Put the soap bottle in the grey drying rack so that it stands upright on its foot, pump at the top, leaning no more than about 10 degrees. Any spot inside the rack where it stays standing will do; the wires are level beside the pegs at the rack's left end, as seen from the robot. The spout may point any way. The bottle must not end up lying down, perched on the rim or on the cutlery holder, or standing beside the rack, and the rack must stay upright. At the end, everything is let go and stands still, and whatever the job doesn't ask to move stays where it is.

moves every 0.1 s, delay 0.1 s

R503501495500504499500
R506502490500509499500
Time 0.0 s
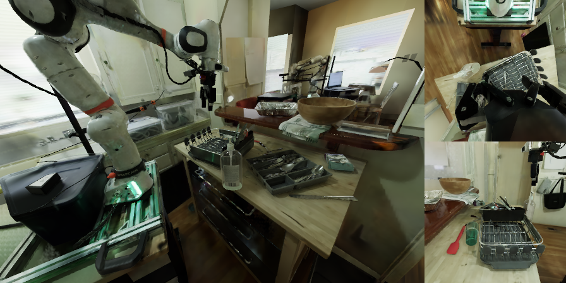C525 R489537422484598494461499592085e391448380

R510503481499516498500
R515505474499521497500
R518506470499525495500
R519507468499526495500
R519508468499526495500
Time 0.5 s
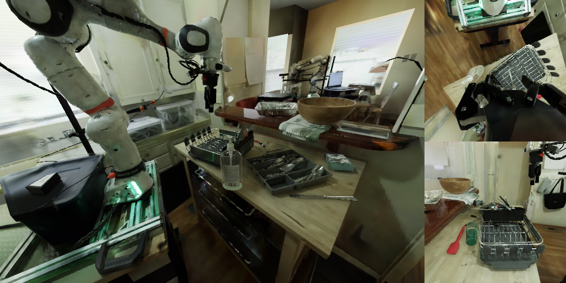C525 R493538416485599496480501598085e391448380

R518507468499526495500
R518507468498527494500
R518507468498527494500
R518508468498527495500
R518508467498527495500
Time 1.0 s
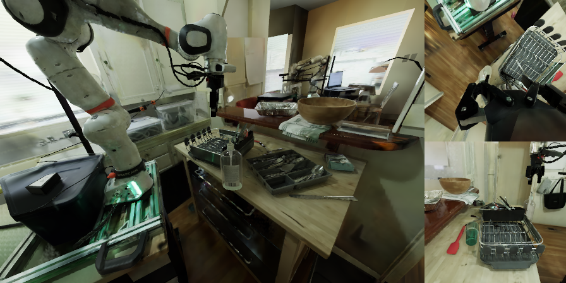C525 R499540405489599500513502599085e391448380

R518509467498527495500
R519509467498526495500
R518510467498526495500
R518511468498526495500
R517512469498525495500
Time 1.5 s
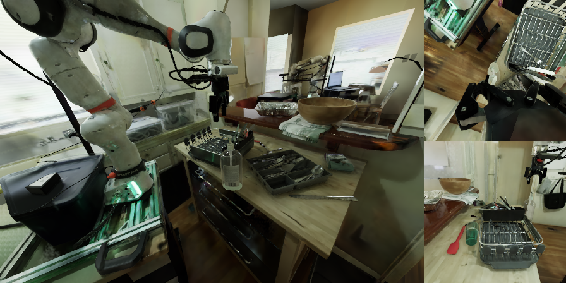C525 R505542394494600502544501590085e393448380

R515511473498523496500
R513510477498520497500
R509507484498513497500
R508507486498510497500
R507507487498509498500
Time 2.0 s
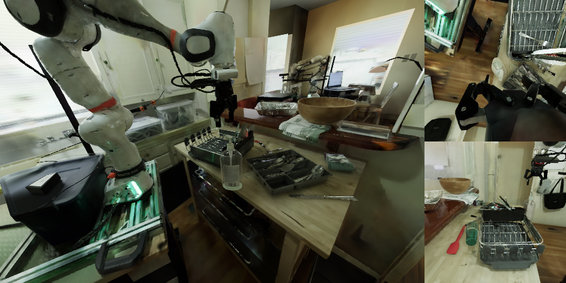C525 R510546386498600502564500577085e395448380

R506507487498508498500
R506507486498508498500
R505506488499506498500
R505507489499505498500
R505507490499503498500
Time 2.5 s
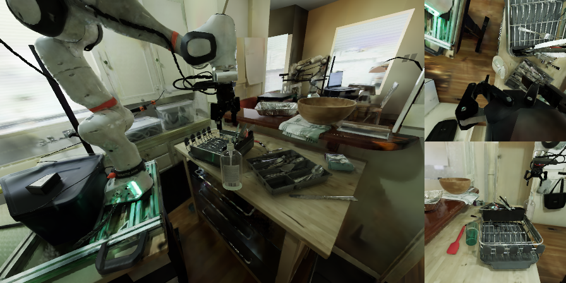C525 R511547384499600501569500572085e396448380

R504507491
R503505492
R503503493
R502502494
R502501494
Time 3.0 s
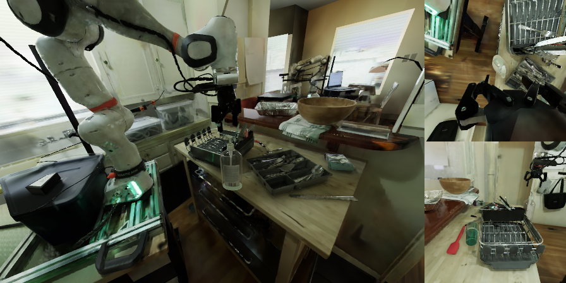C525 R512549382499600501570500571085e397448380

R501501495
R501501497
hold
hold
hold
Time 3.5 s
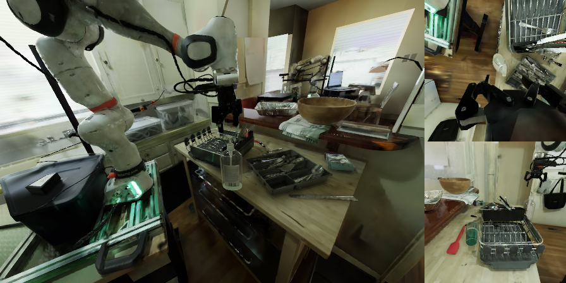C525 R513549381500600500571499570085e397448380

hold
R500510500
R501520499
R501530499
R501534499
R501532499
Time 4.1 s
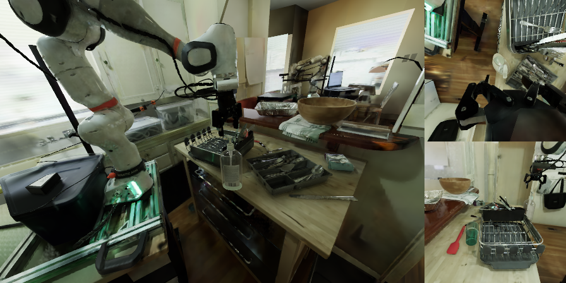C525 R513554381501600500571499570085e398448380

R501527499
R501519499
R501515499
R501512499
R501511500
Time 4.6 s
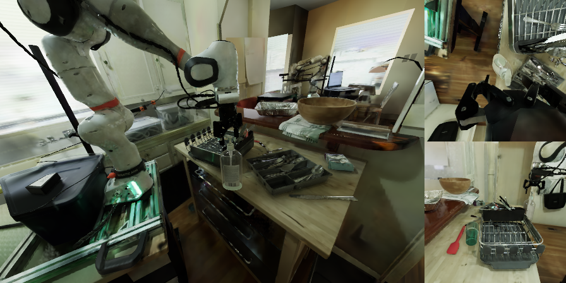C525 R513563381500600500571500570085e403448381

R501510500
R501509500
R501508500
R501509500
R501506500500500501460
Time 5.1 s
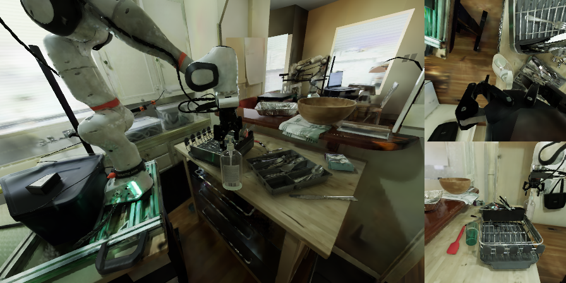C525 R513567381501600500571500570085e404449381

R501504500501500501460
R501502500501500500460
R502501500501500500460
R501500500501500500460
R501500500501500500460
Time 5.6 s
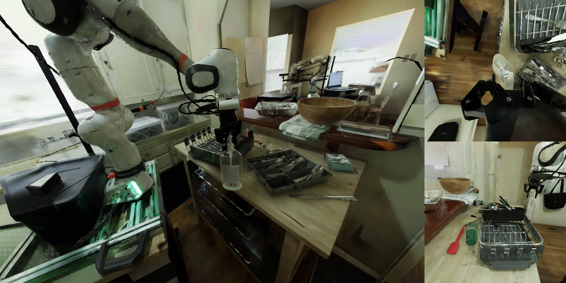C525 R513568381500600500571500570052e405449381

R501500501501500500460
R501500501501500500461
R501500501501499500469
R501500501501499500470
R501500501501499500470
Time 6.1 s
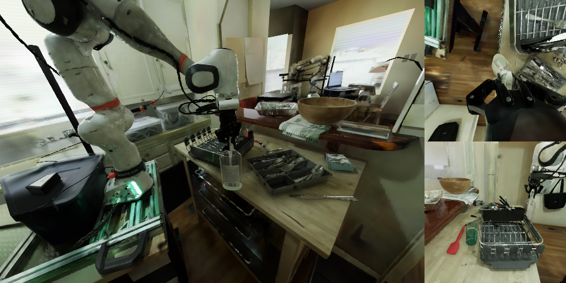C525 R513568380500600500571500570030e405449381

hold
hold
hold
hold
hold
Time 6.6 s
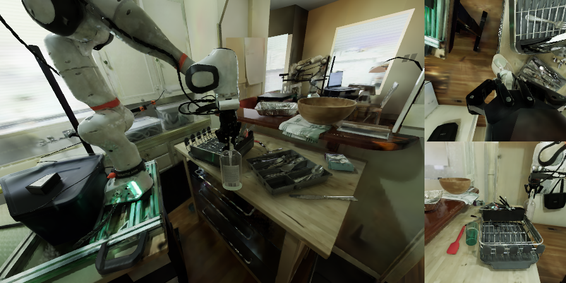C525 R513568380500600500571499570030e405449381

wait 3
R501490501
R500479501
R500461500
R497444501
R493427501
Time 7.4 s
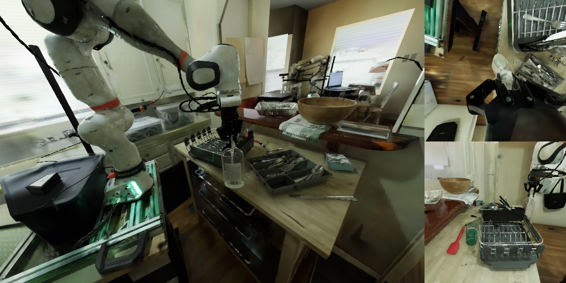C525 R515564380501600501571499571030e404449381

R491416501
R487412507499495501490
R485413512499490502490
R481421525498484502490
R478429536498481502490
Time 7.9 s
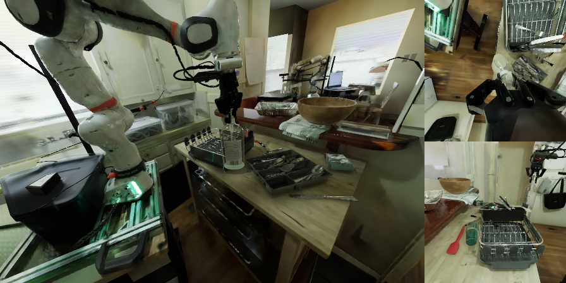C525 R515536382502600502567498575030e395448380

R477448542498482502490
R476463544498484502490
R476475543498486502490
R479483529498490502490
R479488529498490502490
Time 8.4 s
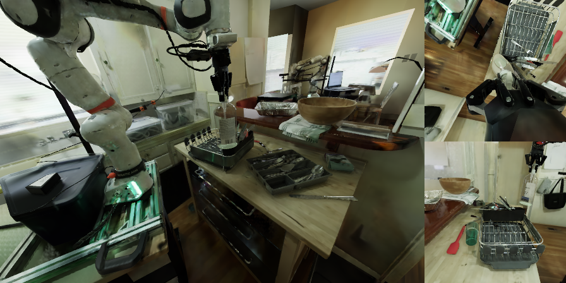C525 R510520399502600501549498587030e390448380

R478491531499490502490
R476492537499488502490
R478493529498491501490
R477494530498491501490
R476494532498490501490
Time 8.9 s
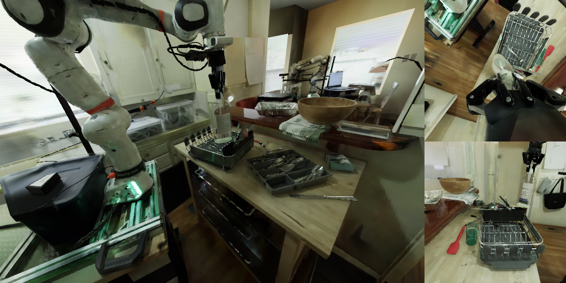C525 R506519413501600502536498593030e389448380

R474495536498489501490
R477495527498491501490
R476496528498491501490
R476496530498490501490
R475496535498488501490
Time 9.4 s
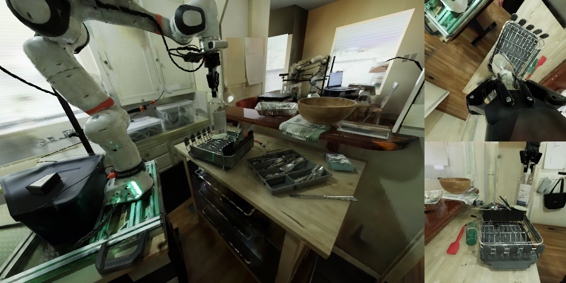C525 R502519427501600502523498597030e389448381

R479496527498491501490
R480497529498491501490
R481497530498490501490
R481497536498488501490
R485497529498491500490
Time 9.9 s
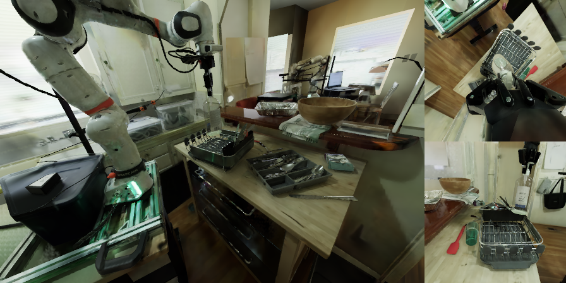C525 R495520440500600502509498600030e389448382

R486497531498491500490
R487498533498490500490
R486499539498488500490
R489499531499491500490
R490501533499491500490
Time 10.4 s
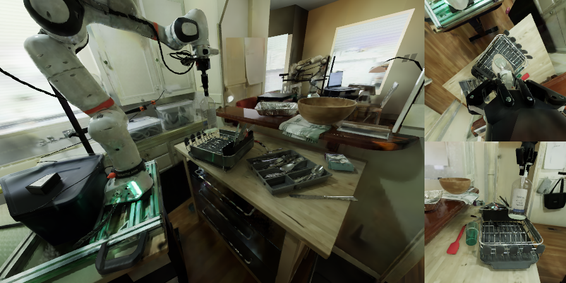C525 R489521454500600501494499600030e391448384

R490503534499490499490
R490505538499489499490
R491504532499491499490
R492506527499493499490
R494506522499496499490
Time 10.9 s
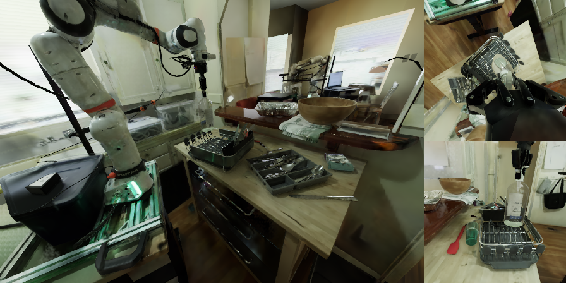C525 R485524467499600501481499598030e395448387

R495507518499497499490
R496506516
R496504513
R498500509499500498490
R498500506
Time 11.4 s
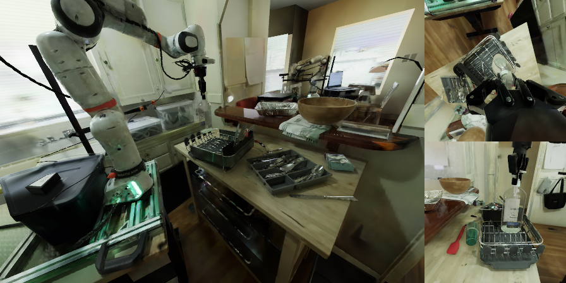C525 R483528474498600501476498597030e398448390

R498500504
R498502504
R498504504
R497505504498502498490
R497503502498502498490
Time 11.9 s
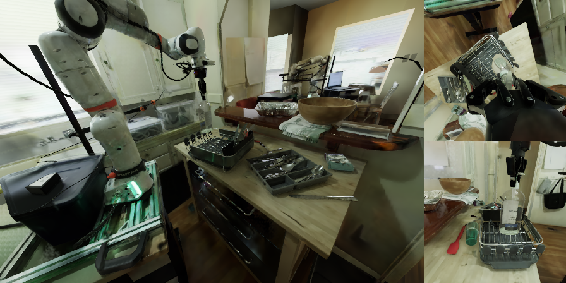C525 R483529477498600502475498597030e399448391

R497501500498503498490
R498499498498503498490
R499497498498503498490
R499497498499503498490
R499496498499503498490
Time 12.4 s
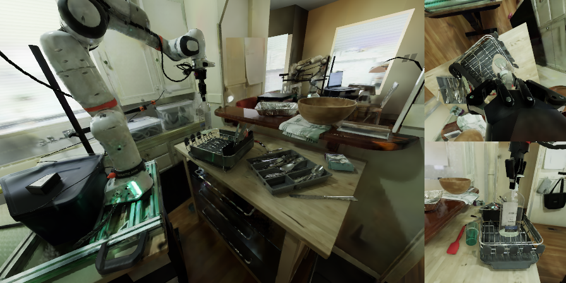C525 R483531477498600501475498597030e400449391

R499496497499503498490
R499497497498502498490
R499497496
R499497497
R499498497
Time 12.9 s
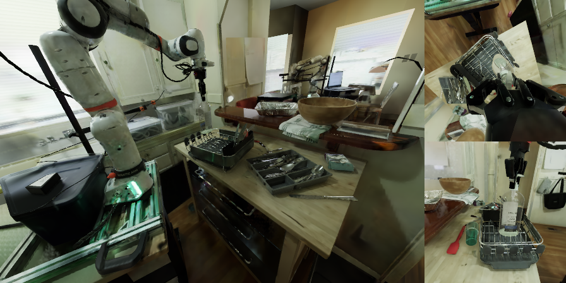C525 R483530478499600501477499597030e400449391

R499499497
R499501497
R499501497
R499501497
R499501497
R499501498
R499501498
hold
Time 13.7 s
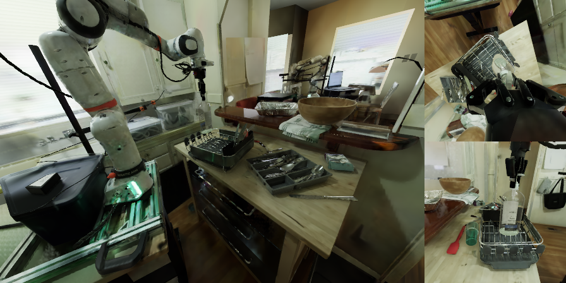C525 R482530477500600500477500597030e399449391

hold
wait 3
R501512499
R501524499
R502538499
R504545502
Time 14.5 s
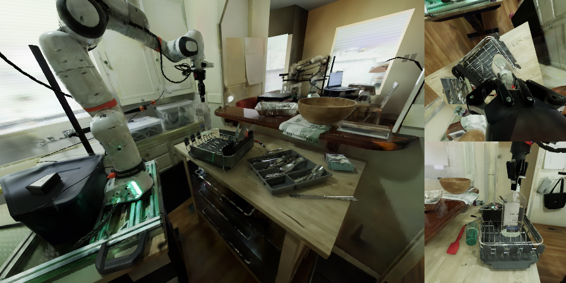C525 R481533476498600498477501597030e399449391

R505545504
R505540505
R505527506502499498490
R505521507502499498490
R505517508502499498490
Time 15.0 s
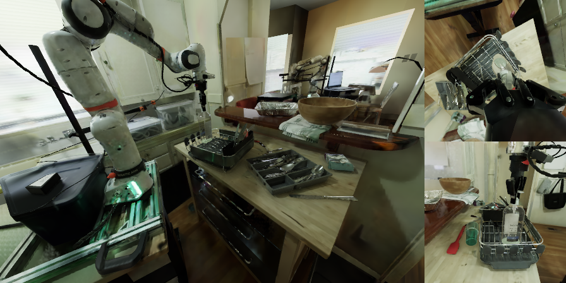C525 R481547475498600498477502597030e401449392

R505517508502500498490
R504517508502500498490
R504514508502500498490
R504512508
R504512508
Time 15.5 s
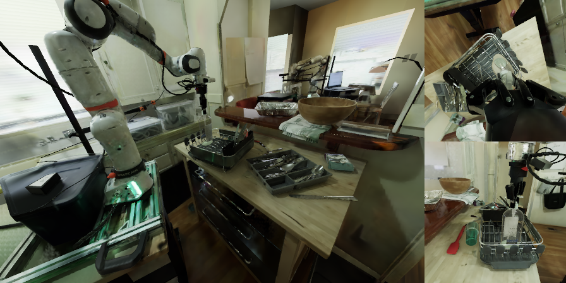C525 R481551474498600498477501597030e402449393

R504512509
R504512509
R504511509
R504509509
R504507509
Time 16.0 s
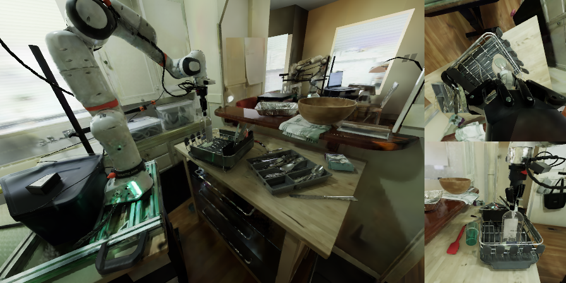C525 R482554474498600498477501597030e403449393

R504505509
R503504509
R503504509
R502504507
R502504506
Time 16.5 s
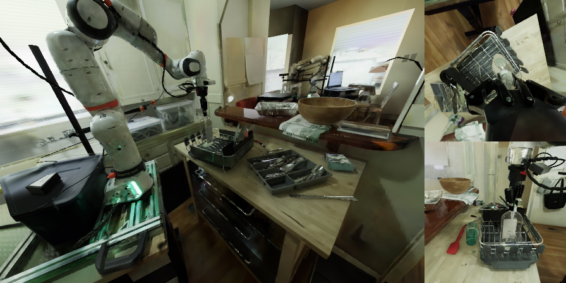C525 R482554475499600499477501597030e403449394

R501504504
R500504503
R500504503501500500521
R500504503501500500521
R500504502501499500521
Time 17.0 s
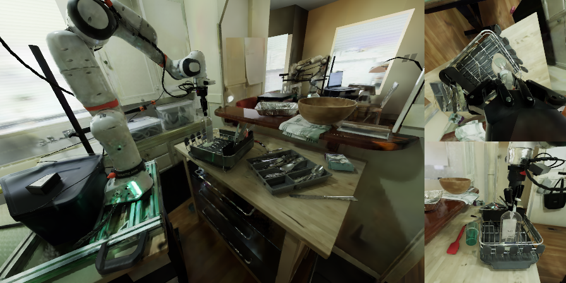C525 R483554476500600500477500597033e404449394

R499503501500500501515
R499500499500500501506
R499497499
R499496499
R499496499
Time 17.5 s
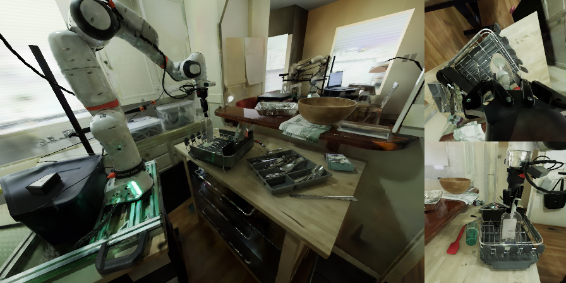C525 R483556477500600500477500597051e405449394

R499496499
R499496499
R499496499
R499497499
R499487499500500501534
R499477499500500501534
R499459498499500501532
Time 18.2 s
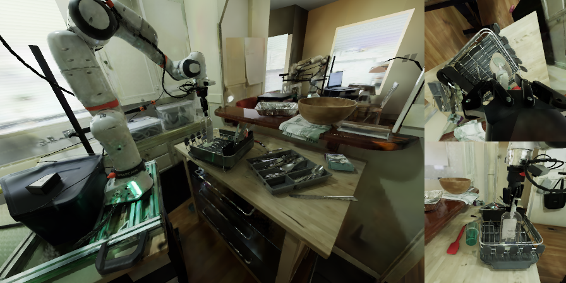C525 R483554477501600501477499597057e404449394

R498445497499499501524
R498442497499499501515
R498445497500499501507
R499465497
R500483497
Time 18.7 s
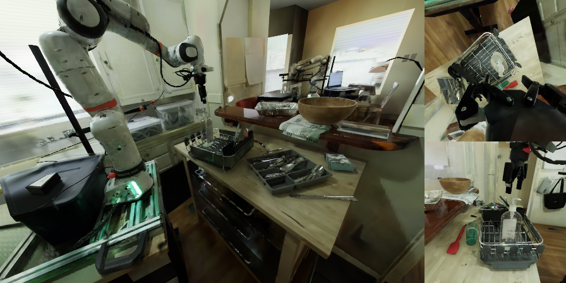C525 R483535477502600501478500598085e399449391

R500497497499499503500
R500503498499498503500
R500504498499498503500
R501503500
R502502501
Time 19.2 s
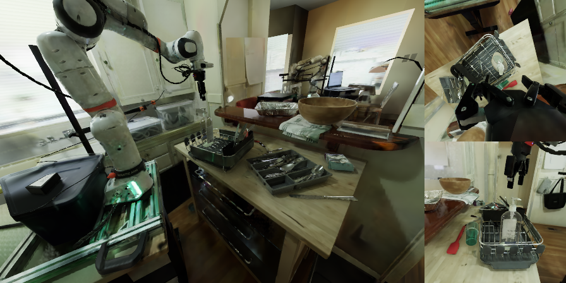C525 R482533476501600501477500597085e398448390

R502501502
R501500502
hold
hold
hold
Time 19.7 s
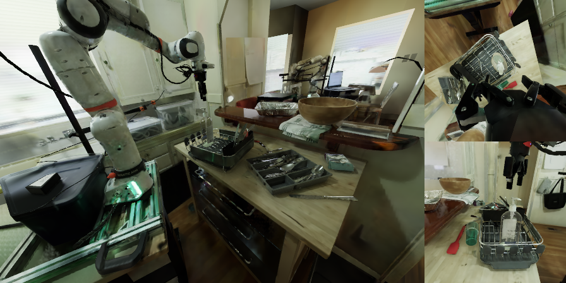C525 R483533477499600500477500597085e400449391

hold
hold
hold
hold
hold
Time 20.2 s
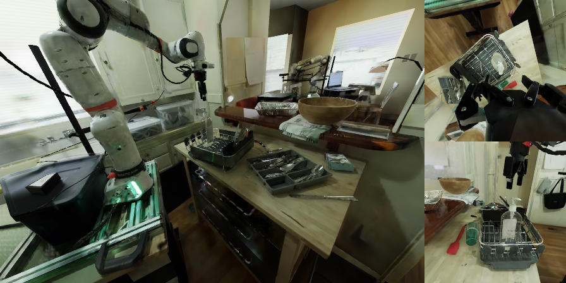C525 R483533477499600500476500597085e400449391

hold
hold
hold
hold
hold
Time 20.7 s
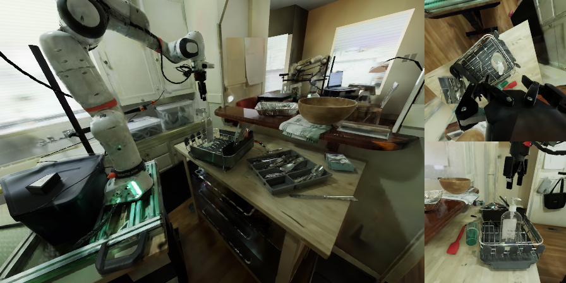C525 R483533477499600500476500597085e400449391

hold
hold
hold
hold
hold
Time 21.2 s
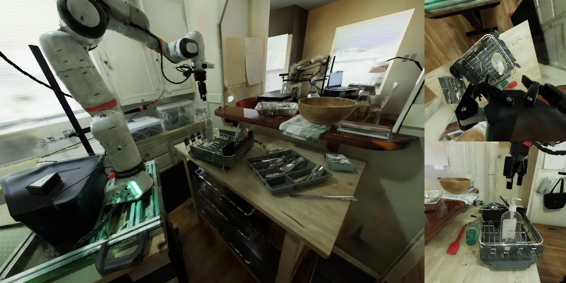C525 R483533477499600500476500597085e400449391

done
